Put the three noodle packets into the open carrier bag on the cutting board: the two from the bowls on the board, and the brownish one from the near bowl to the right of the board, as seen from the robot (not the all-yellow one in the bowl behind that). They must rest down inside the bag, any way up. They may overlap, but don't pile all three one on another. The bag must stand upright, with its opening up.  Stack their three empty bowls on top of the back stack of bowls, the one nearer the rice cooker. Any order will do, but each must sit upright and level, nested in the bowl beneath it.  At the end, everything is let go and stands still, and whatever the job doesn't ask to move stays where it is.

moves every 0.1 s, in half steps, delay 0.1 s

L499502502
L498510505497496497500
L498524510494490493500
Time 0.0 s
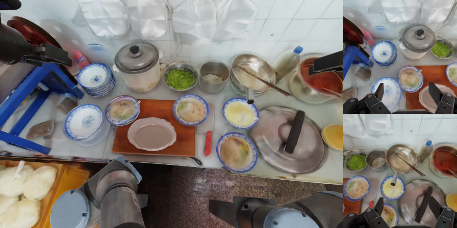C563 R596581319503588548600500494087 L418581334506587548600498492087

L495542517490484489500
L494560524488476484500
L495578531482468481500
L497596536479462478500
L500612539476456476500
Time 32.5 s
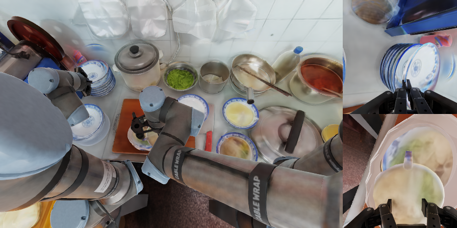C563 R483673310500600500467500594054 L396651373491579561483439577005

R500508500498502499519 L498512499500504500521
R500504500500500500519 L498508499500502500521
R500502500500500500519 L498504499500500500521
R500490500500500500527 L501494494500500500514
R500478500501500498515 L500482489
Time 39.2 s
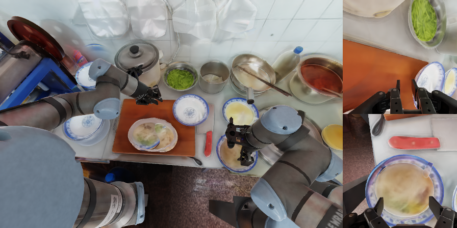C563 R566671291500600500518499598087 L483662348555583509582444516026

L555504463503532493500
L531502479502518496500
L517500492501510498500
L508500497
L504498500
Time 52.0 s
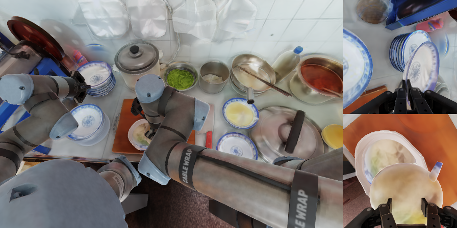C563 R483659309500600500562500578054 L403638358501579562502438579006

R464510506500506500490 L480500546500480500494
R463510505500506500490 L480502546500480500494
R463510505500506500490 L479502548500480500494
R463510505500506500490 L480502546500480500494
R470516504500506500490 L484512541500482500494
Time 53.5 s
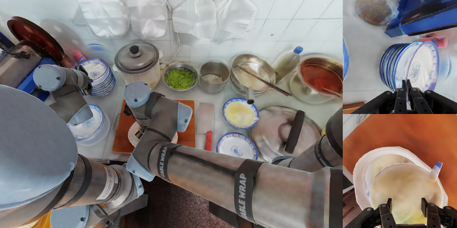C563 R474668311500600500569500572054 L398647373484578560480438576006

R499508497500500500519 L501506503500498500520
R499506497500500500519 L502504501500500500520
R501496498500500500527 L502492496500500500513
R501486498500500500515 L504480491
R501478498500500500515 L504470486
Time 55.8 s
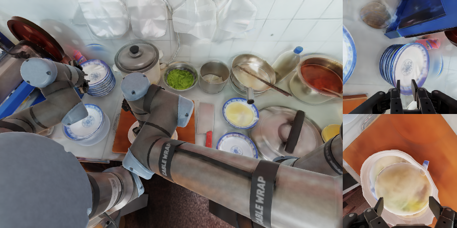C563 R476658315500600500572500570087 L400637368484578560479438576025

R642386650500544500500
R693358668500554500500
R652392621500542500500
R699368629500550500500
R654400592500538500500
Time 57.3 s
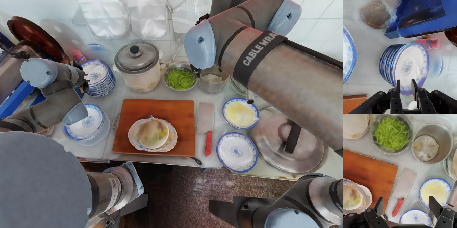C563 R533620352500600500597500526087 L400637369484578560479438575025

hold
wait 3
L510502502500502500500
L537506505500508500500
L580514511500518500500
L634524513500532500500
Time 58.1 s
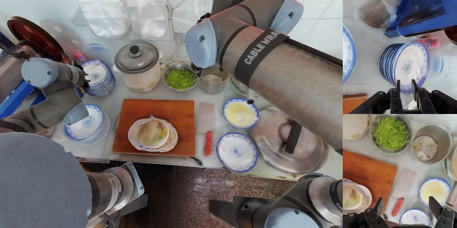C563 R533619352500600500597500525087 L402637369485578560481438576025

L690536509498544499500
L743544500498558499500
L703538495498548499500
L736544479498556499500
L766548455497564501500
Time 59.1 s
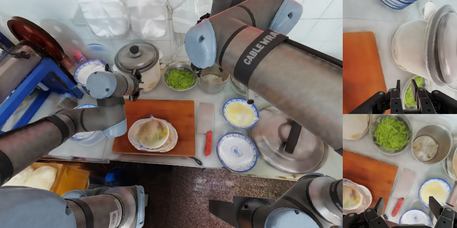C563 R533619352500600500597500526087 L470649361518579558525439575025

L685536398498550499500
L712542360497560501500
L728548319497568501500
L686540346499556502500
L696544308499564502500
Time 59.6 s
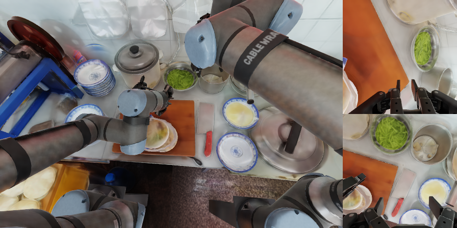C563 R533619352500600500597500526087 L502656341535580549547440565025

L638532355500548500500
L646536322500554500500
L645540295497560501500
L614532330497548501500
L609534312497552501500
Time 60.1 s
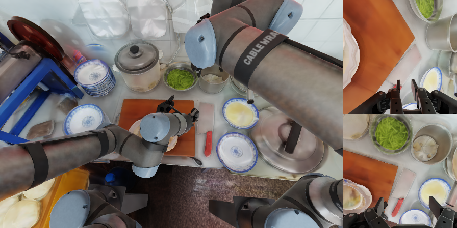C563 R533619352500600500597500526087 L523660318546580538562440551025

L596532311499550502500
L586532310499550502500
L569528327500544500500
L551522365500534500500
L531514409500524500500
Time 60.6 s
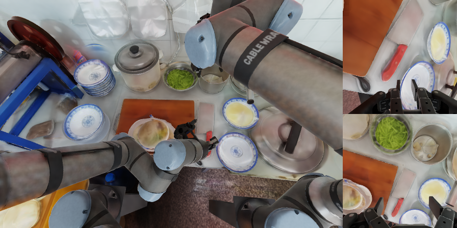C563 R533620352500600500597500526087 L538665290553581525573441534025

L517510446500514500500
L508506471500508500500
L502504486
L501502494
L500502496
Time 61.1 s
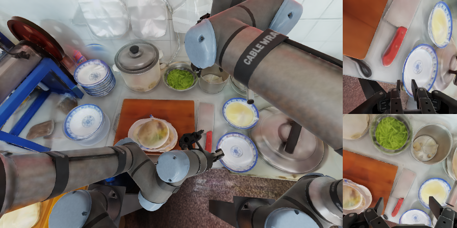C563 R533620352500600500597500526087 L541666282555581521576441528025

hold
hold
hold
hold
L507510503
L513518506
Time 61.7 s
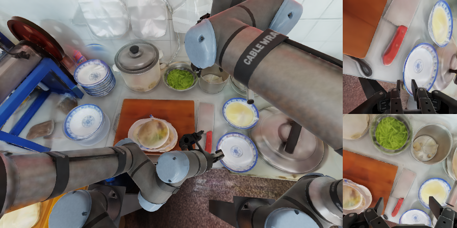C563 R533620352500600500597500526087 L541667281555581520576441528025

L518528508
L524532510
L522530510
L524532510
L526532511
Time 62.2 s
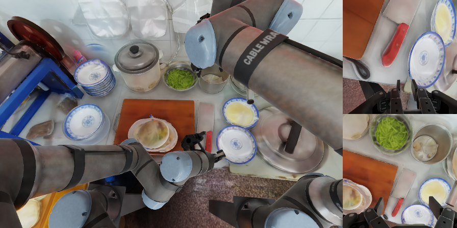C563 R533620352500600500597500526087 L543671282555581520576441528025

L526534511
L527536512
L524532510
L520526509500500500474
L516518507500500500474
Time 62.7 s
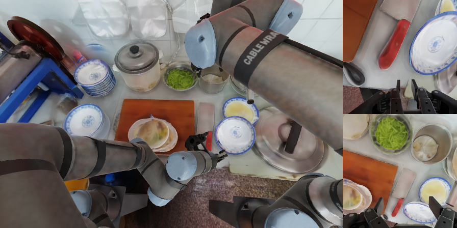C563 R533620352500600500597500526087 L547676283555581520576441528025

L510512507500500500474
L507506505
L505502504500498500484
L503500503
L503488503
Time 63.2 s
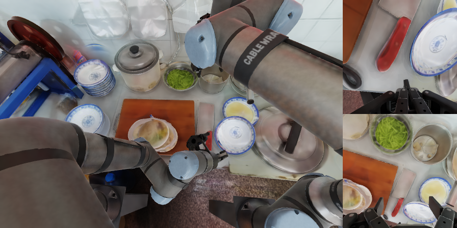C563 R533619352500600500597500526087 L548678284555581520576441528000

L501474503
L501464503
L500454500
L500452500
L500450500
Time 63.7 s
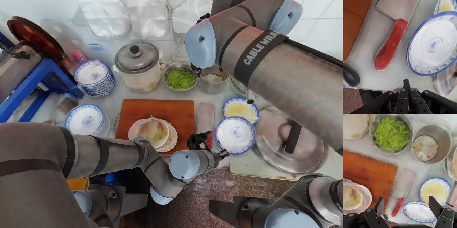C563 R533619352500600500597500526087 L548674284555581520576441528000

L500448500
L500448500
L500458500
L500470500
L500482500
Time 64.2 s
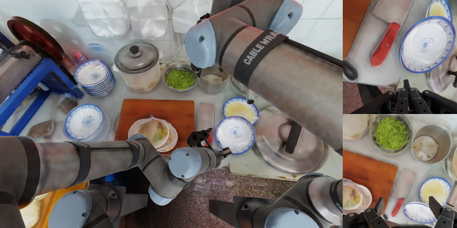C563 R533619352500600500597500526087 L548667284555581520576441528000

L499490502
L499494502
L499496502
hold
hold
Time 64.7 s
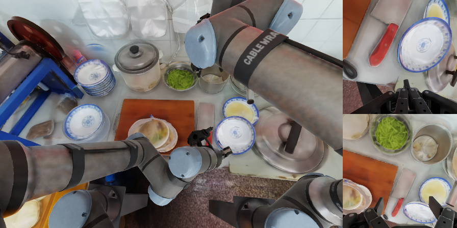C563 R533619352500600500597500526087 L548665284555581520576441528000

hold
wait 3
L498502510504510500526
L497502523512518499526
L494502533516526498526
L493502532515524500526
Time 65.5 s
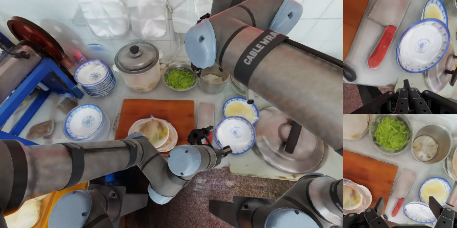C563 R533619352500600500597500526087 L548665286556580520577440523010

L493502536516526498516
L492502538518528499500
L493502541518530499500
L493502536516526498500
L493504536518528499500
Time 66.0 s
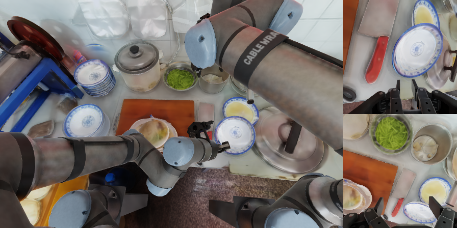C563 R533619352500600500597500526087 L547665292560578519578438506026

L492504538518528499500
L491504540521532498500
L491502535516526498500
L492502538518528499500
L492502538518528499500
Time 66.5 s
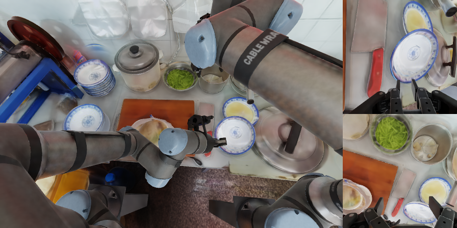C563 R533619352500600500597500526087 L546665298563576517577438489026

L492502542520532500500
L493502536516528498500
L494502539518528499500
L494502539518528499500
L494502539518528499500
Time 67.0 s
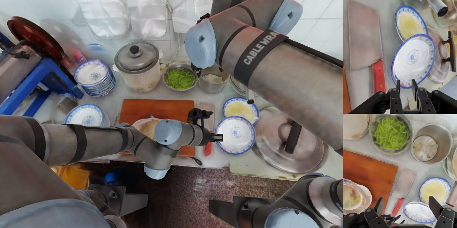C563 R533619352500600500597500526087 L545666303566574515574439472026

L493502536516526498500
L494502534516526498500
L494502533514524498500
L495502531513522499500
L494502528512520499500
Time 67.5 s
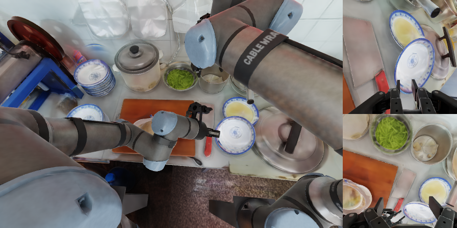C563 R533619352500600500597500526087 L544666309568572512569442457026

L496502524511518500500
L495500522511516500500
L496500518509514500500
L497500516507512499500
L498502514507512499500
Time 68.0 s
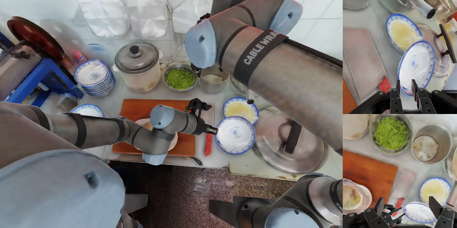C563 R533619352500600500597500526087 L544666312570571510564444448026

L498502514506510501500
L499502513506510501500
L497502512504510500500
L498502510504508500500
L498502510504508500500
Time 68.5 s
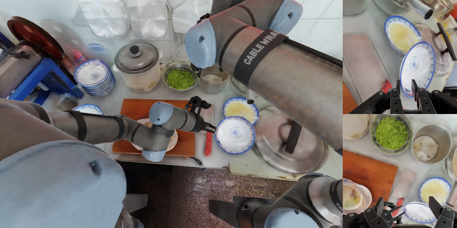C563 R533619352500600500597500526087 L543666314570571508561446442026

L499502508504506500500
L499502508504506500500
L499500508503506499500
L499500508503506499500
L499500508503506499500
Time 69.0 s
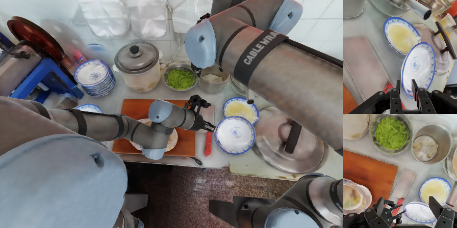C563 R533619352500600500597500526087 L543666316571570508559447439026

L499502508502506501500
L499502508504506502500
L499502508504506502500
L499502506504506500500
L499502506
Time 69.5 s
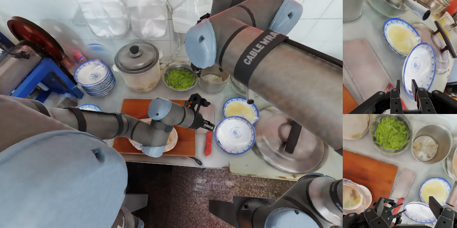C563 R533619352500600500597500526087 L543666317571570507557448436026

hold
hold
hold
hold
hold
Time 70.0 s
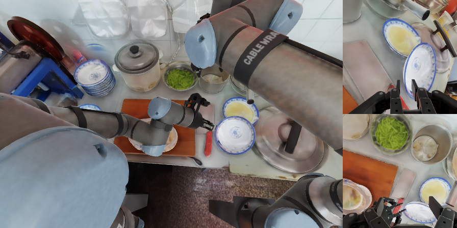C563 R533619352500600500597500526087 L543666318571570507556449435026

hold
L509508500
L517516501
L524524500
L530530500
L532532501
L535534500
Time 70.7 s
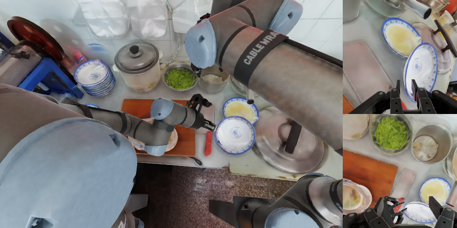C563 R533619352500600500597500526087 L546669318571570507556449435026

L530530500499500502500
L524524500499500502474
L520518500499500502474
L512512499499500502474
L507508499
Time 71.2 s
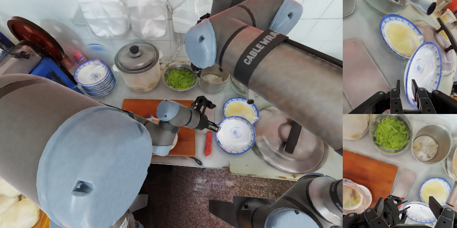C563 R533619352500600500597500526087 L550673318571570506556449435016

L504504500500500500484
L503504499500500500494
L500494491500500500494
L496484485499500502494
L493474477
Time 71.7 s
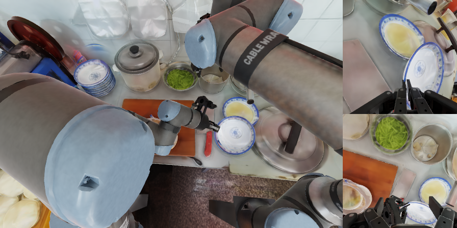C563 R533619352500600500597500526087 L550673318571570507556449435006

L491466472
L489462471
L490458469
L490458469
L490458469
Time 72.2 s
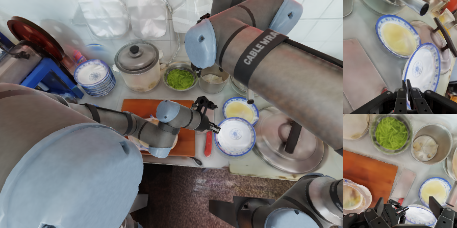C563 R533619352500600500597500526087 L549668314571571506557449435005

L492466474
L495476482
L497486488
L499492493
L500496496
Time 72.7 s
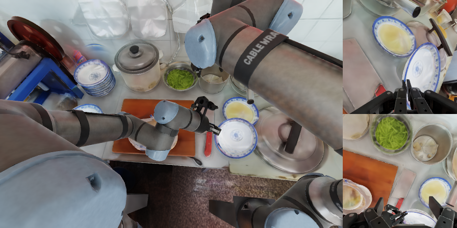C563 R533619352500600500597500526087 L548664312570571506557449435005

L500496496
hold
hold
hold
hold
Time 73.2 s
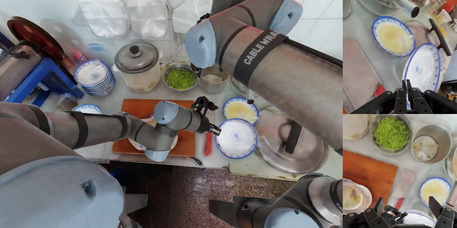C563 R533619352500600500597500526087 L548663311570571506557449435005

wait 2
L495500507498498499495
L484492517496490500495
L464482537493478501495
L437470558488462503495
L409458578483446504495
L381446592479430504495
L355438602475414502495
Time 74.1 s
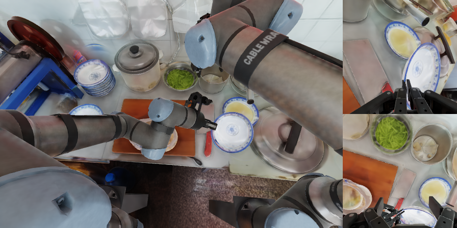C563 R533619352500600500597500526087 L540659318568572514567446449005

L329430606471402501495
L305428605469390497495
L285426596467382494495
L269428584469374491495
L261432567471370487495
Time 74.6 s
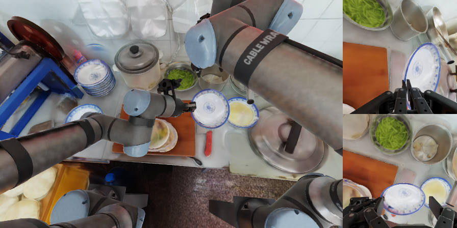C563 R533619352500600500597500526087 L512649334554576536581442500005

L255436550472368483495
L257442531476368481495
L263450512479370478495
L274456497484374478495
L291464483488380477495
